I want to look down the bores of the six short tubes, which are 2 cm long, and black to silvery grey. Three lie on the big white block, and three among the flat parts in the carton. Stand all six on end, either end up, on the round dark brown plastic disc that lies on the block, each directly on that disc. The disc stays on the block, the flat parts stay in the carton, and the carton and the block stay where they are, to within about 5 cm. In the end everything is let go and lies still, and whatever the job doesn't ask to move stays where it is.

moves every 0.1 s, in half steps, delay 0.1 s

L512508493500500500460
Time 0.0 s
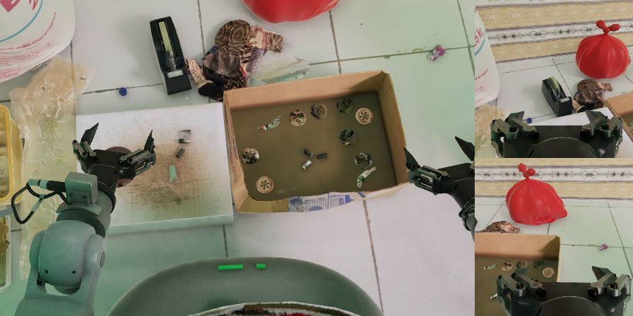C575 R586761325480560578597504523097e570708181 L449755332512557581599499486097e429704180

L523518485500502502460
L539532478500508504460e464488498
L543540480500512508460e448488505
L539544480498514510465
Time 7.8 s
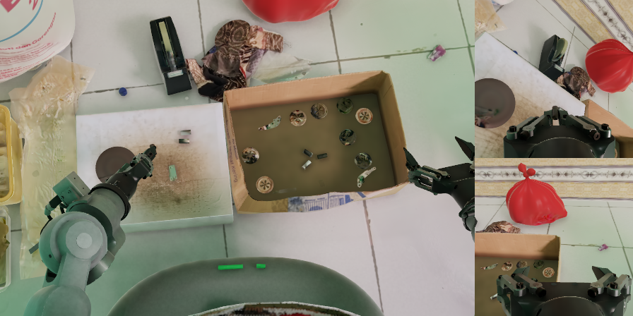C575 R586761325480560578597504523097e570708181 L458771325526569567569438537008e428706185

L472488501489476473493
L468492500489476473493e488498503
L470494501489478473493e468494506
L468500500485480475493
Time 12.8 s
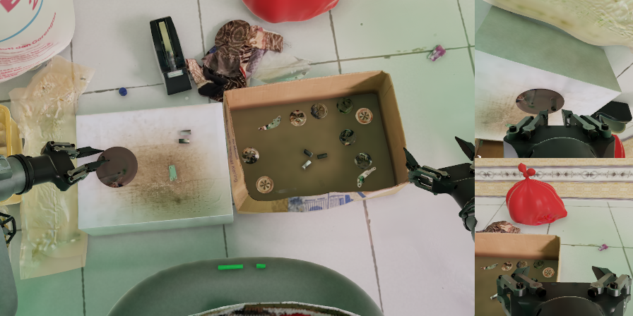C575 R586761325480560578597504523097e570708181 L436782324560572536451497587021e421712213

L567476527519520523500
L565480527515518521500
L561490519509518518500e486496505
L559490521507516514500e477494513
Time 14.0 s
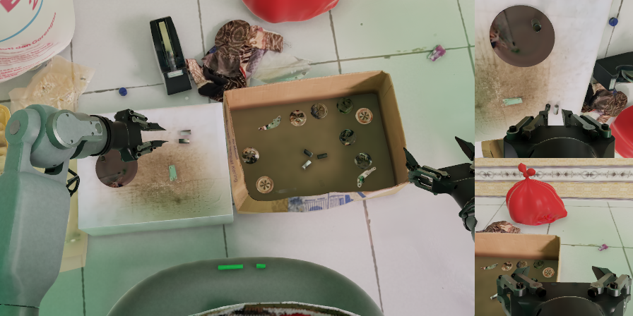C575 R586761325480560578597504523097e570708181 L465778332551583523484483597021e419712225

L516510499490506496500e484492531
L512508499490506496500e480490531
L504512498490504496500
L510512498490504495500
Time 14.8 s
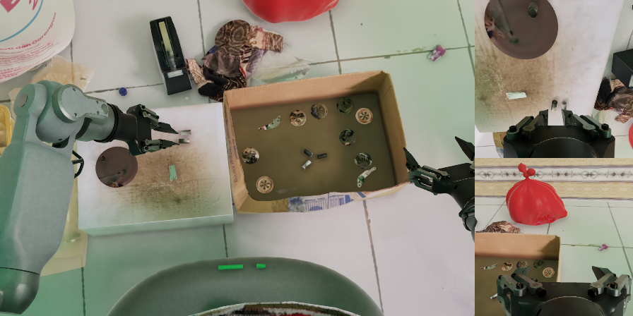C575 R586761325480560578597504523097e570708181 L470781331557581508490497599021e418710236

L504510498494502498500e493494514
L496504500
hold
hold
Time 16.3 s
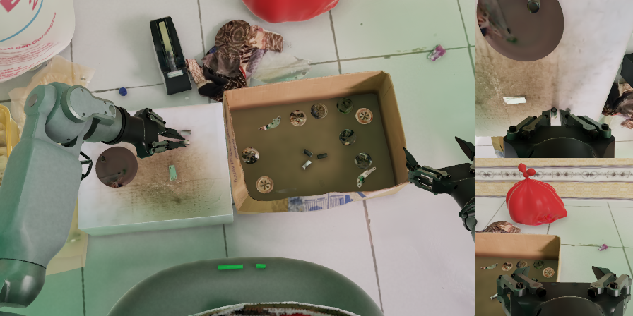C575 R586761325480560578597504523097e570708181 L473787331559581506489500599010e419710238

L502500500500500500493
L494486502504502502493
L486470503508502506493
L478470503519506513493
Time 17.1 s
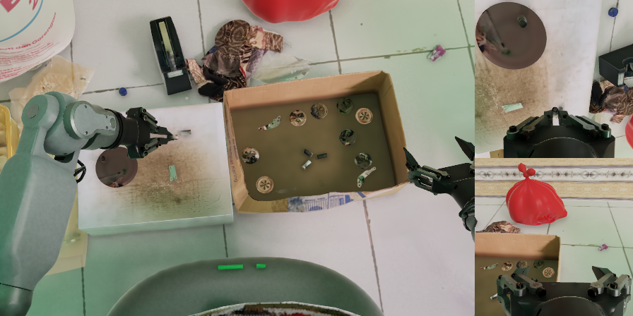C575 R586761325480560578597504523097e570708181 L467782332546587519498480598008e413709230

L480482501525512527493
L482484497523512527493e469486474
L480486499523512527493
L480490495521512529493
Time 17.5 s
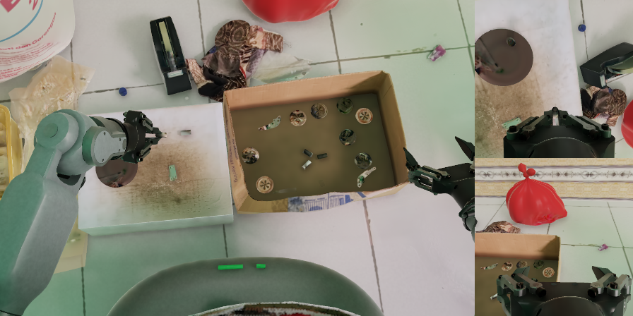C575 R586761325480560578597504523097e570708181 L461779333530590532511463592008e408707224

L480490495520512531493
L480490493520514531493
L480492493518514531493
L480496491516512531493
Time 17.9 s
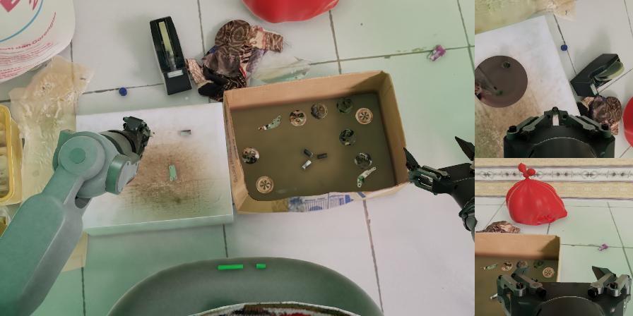C575 R586761325480560578597504523097e570708181 L455777333512589544528455585008e403704221

L482494493516512531493
L479496489514514531493
L481498489512516531493
L479500489510516534493e498498494
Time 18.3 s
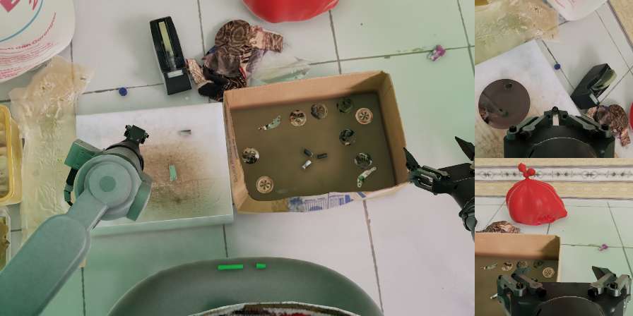C575 R586761325480560578597504523097e570708181 L449776332496585553546455576008e400702219

L479502487510514534493e500500494
L483504485508516532493
L483506485506516534493
L479506487506518534493
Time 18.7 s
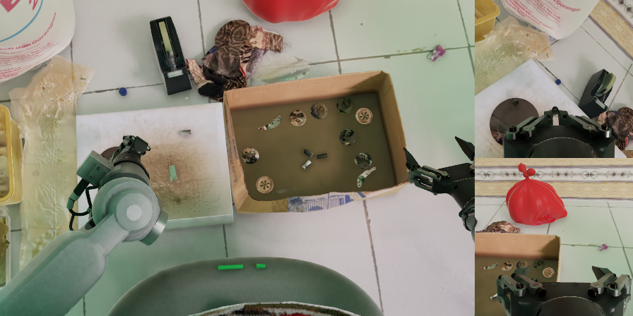C575 R586761325480560578597504523097e570708181 L444776331482578560565463567008e399702219

L481508489506518534493
L477512487506518534493
L483514487504518532493
L488510491501512520493
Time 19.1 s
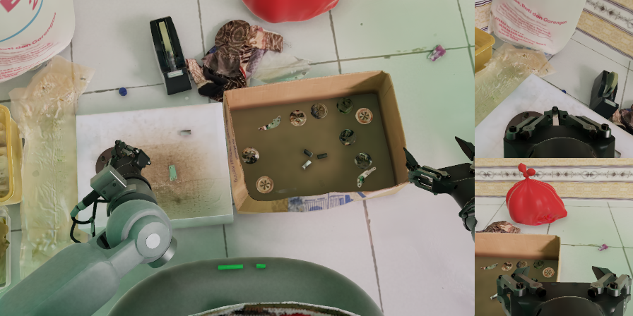C575 R586761325480560578597504523097e570708181 L440776329472569567580478556008e397701220

L492510494501512516493
L490508498503514522493e502502496
L492512492501514522493e506504494
L496516490499512518493
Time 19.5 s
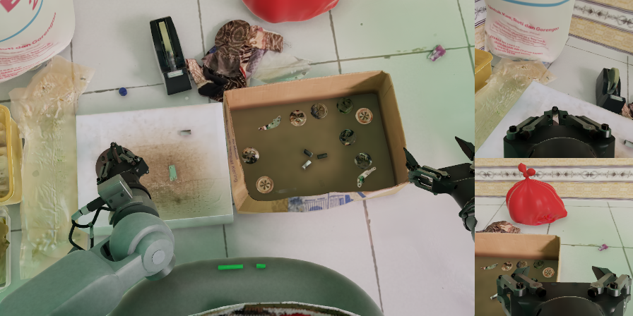C575 R586761325480560578597504523097e570708181 L438777329469563571587489548008e397700220

L496518492499512518493
L496516494499510516493
L498510498500506508493
hold
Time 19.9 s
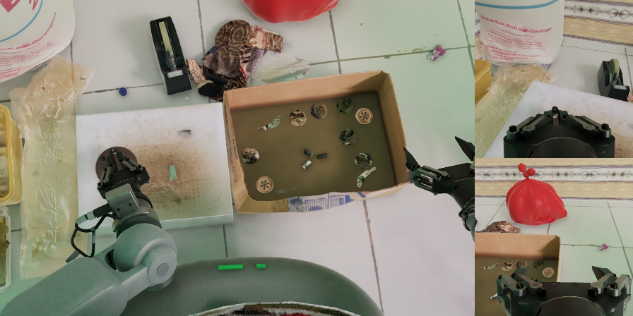C575 R586761325480560578597504523097e570708181 L437780327467559573591499541008e397700220

hold
hold
hold
L500504500
L500508502
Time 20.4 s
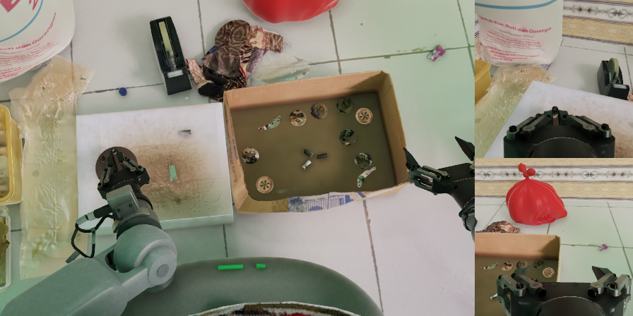C575 R586761325480560578597504523097e570708181 L437781327467559574591499541008e397700220

L498512502
L500512502
L500508500
L500506500
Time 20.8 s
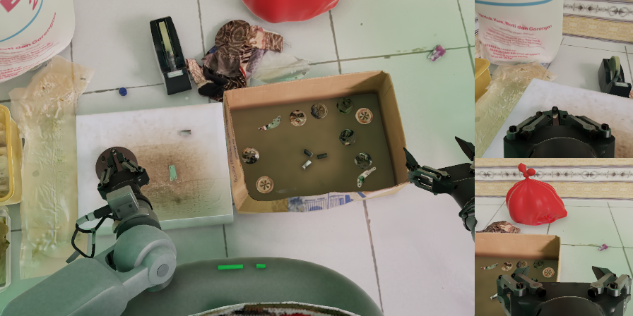C575 R586761325480560578597504523097e570708181 L437783327467559574591500541008e398701220

L500504502500500500514
L502502502500500500514
L502500502500500500512
L502498500
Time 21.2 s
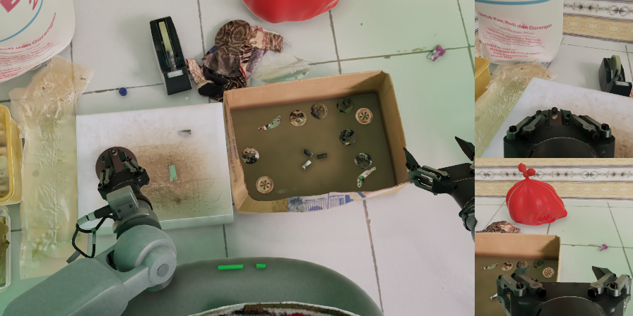C575 R586761325480560578597504523097e570708181 L437783328467559574591500541018e398701220

L504482496498496498500
L507466490498494494500
L512458493495484484500
L510462494491476476500
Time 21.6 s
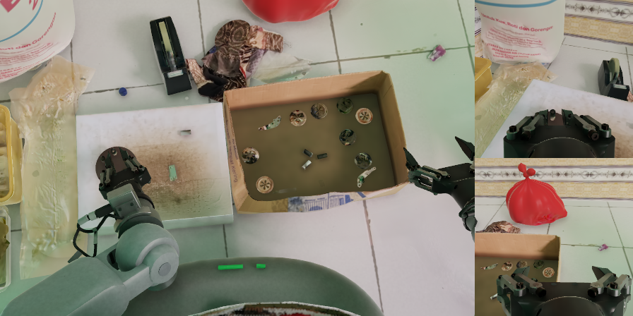C575 R586761325480560578597504523097e570708181 L438780326466561571590498544021e398701220

L518460505493474470500
L521464511493474470500e529520489
L525472517493476470500e540526490
L525480515490476468500
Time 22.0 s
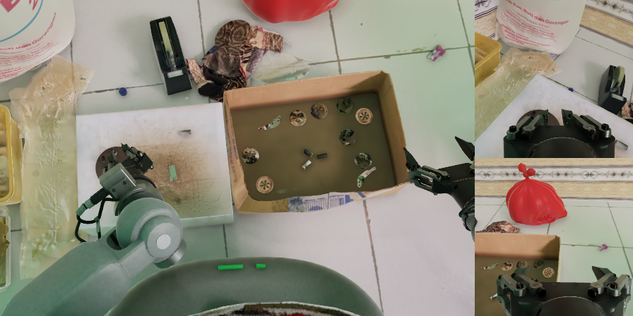C575 R586761325480560578597504523097e570708181 L441774326468573561579485560021e402703219

L525490515490478468500
L527490521492478468500
L527496519490478468500
L525498519488478469500e542520508
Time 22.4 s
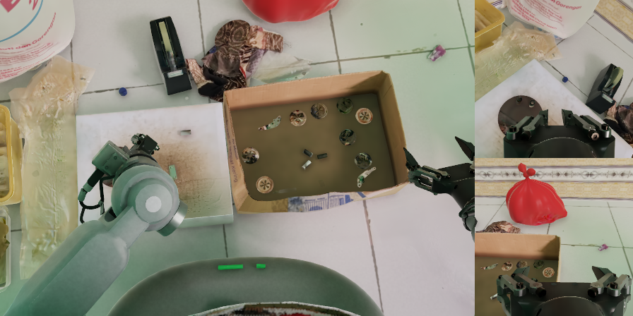C575 R586761325480560578597504523097e570708181 L448773328477583550563474573021e409707220

L521502517488480469500e542520506
L523504515488480467500
L521506513488482469500
L521506515486482469500
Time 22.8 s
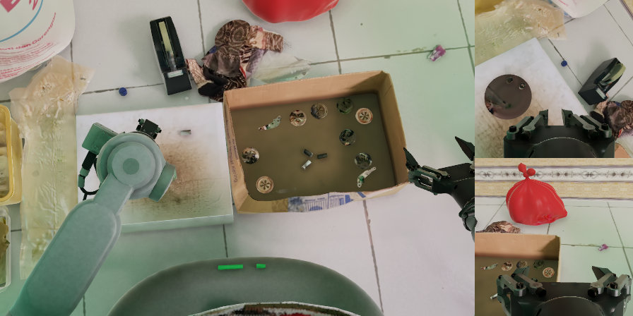C575 R586761325480560578597504523097e570708181 L454773331492591540546467583021e416711222

L519508511486482469500
L519508513486482469500
L520510509484484467500
L519510511484484467500e495496526
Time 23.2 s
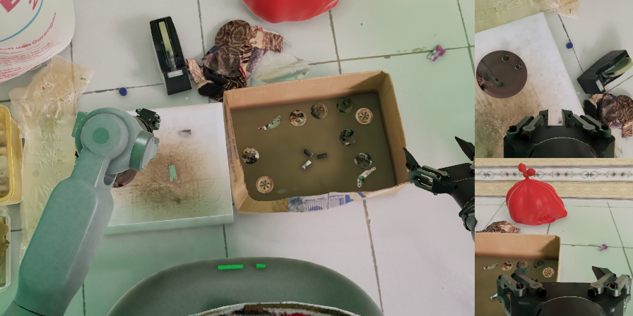C575 R586761325480560578597504523097e570708181 L460775333510595531528468590021e421712225

L515512511484482469500e485492527
L512512509485484471500
L516514507484484469500
L516514507482484467500
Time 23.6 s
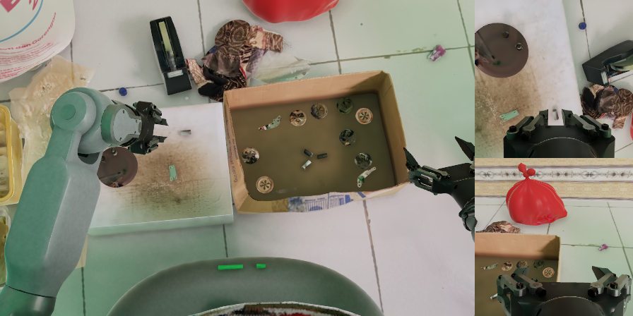C575 R586761325480560578597504523097e570708181 L465777334529593522511474596021e420712230

L514516507480486467500e485492529
L512514507482486469500e473488529
L498514502489492485500
L504512500489492485500
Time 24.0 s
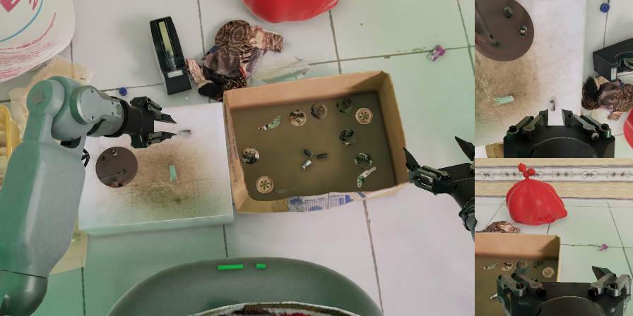C575 R586761325480560578597504523097e570708181 L469779335547587515497484599021e420711235

L508508504487490479500
L504510504487490481500e489492519
L504512502487492483500e489492519
L500514500487494483500
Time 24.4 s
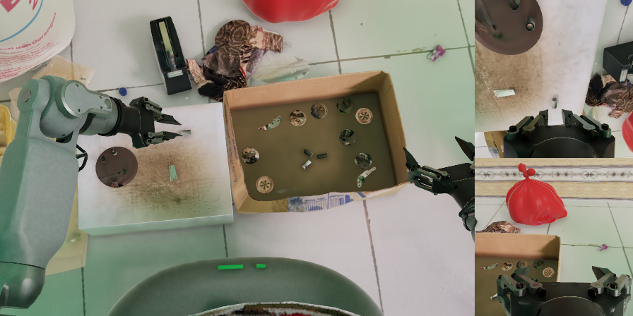C575 R586761325480560578597504523097e570708181 L471781336558581512490493599021e420711237

L504512500489494483500
L500508502494494490500
hold
hold
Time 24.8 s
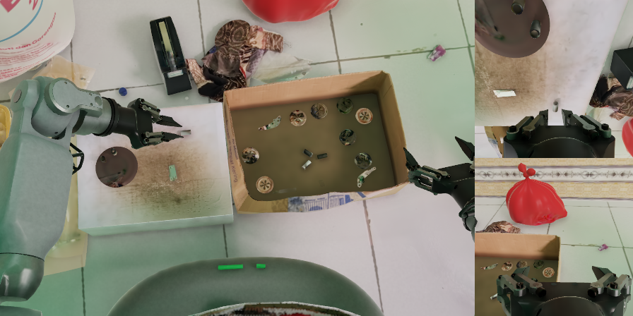C575 R586761325480560578597504523097e570708181 L472783335564576509486500599021e420710240

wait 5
L504506502
L508514502500496500500
L510520502
L510522498
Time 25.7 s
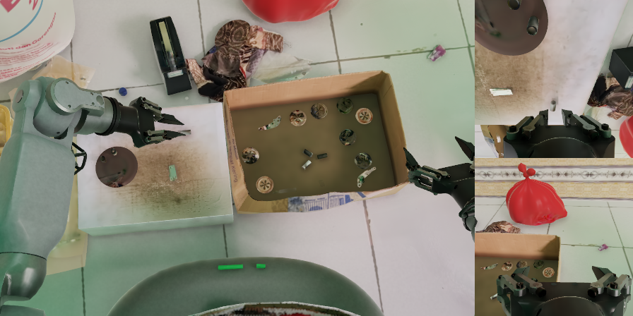C575 R586761325480560578597504523097e570708181 L473784337565575510484500599021e421711240

L506518498
L506512498
L502508500500502502479
L502506498500502502479
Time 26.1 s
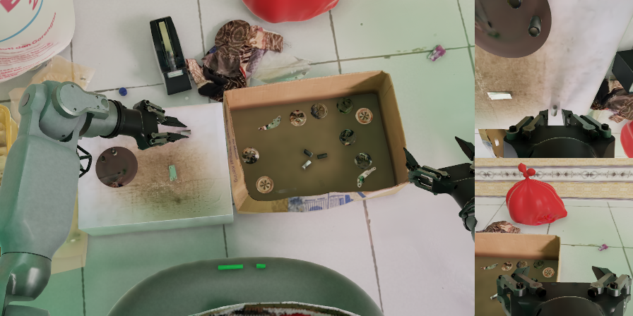C575 R586761325480560578597504523097e570708181 L474787336565576510484501599017e422711240

L502502500500500500488
L502502498500500500493
L494486494504502500493
L486468491508504500493
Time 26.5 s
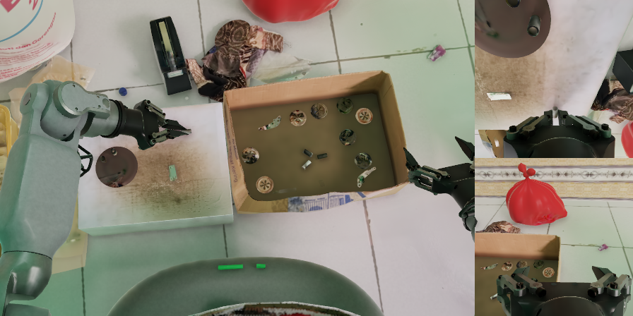C575 R586761325480560578597504523097e570708181 L474786336565576510484500599008e422711240

L469462485522508503493
L463464480534512506493
L459474472535514512493
L457478474535512518493e480498423
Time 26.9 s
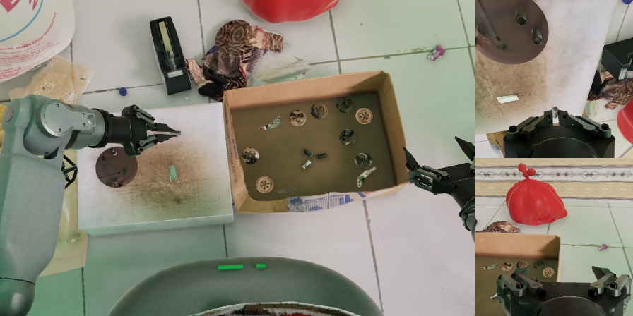C575 R586761325480560578597504523097e570708181 L468780333563575519491484598008e417711230

L459480476533512522493e484496427
L463484474529512525493
L463486480527512529493
L465490480526512531493
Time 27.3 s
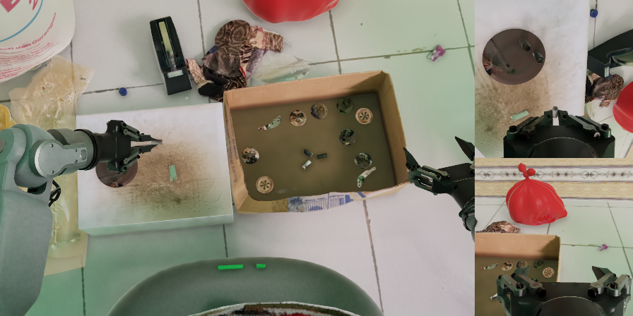C575 R586761325480560578597504523097e570708181 L459778329552580531503462592008e412709216

L471492477522514531493
L475494475520514531493
L475494479520512533493
L477498479518512533493
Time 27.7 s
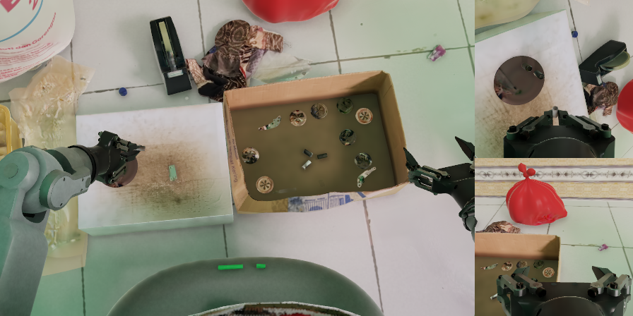C575 R586761325480560578597504523097e570708181 L451777326535584540521451584008e407705207

L479498481516514533493
L479500481514514535493
L481500483514516535493
L483500483512516533493
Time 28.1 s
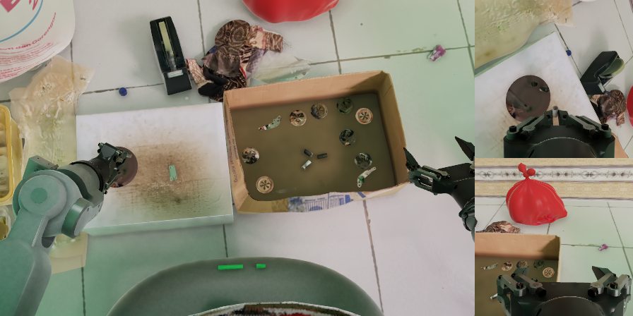C575 R586761325480560578597504523097e570708181 L445777323517586548542450576008e403702201

L481502483512516535493
L483504483512516535493e493490484
L487506483510516534493e495492486
L485506485510516534493
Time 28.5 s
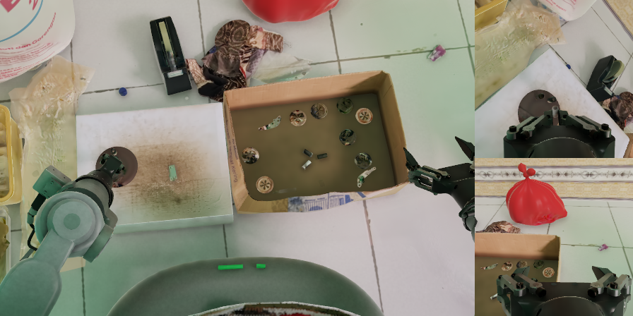C575 R586761325480560578597504523097e570708181 L439777321500584555562457566008e400699199

L485508485508516534493
L485510483506516536493
L487510485506518536493
L489510489506518534493
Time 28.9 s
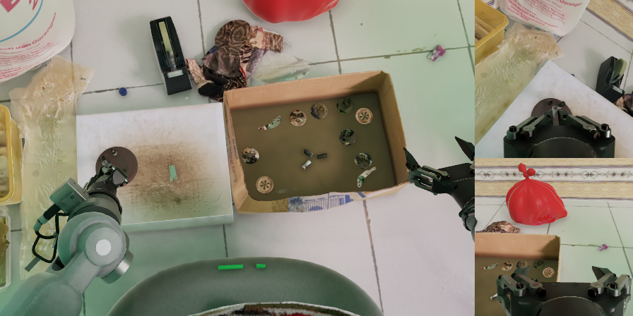C575 R586761325480560578597504523097e570708181 L436778319485578561578471556008e399698199

L492508492505510520493
L494510492503510520493
L490508495505514528493
L498510492503512522493
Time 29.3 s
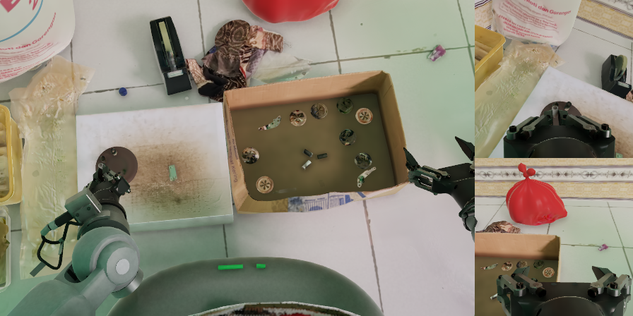C575 R586761325480560578597504523097e570708181 L433778318477572566587484547008e398698200

L496512494501510520493
L494512498503512524493
L496514494503512520493
L500512494500506510493
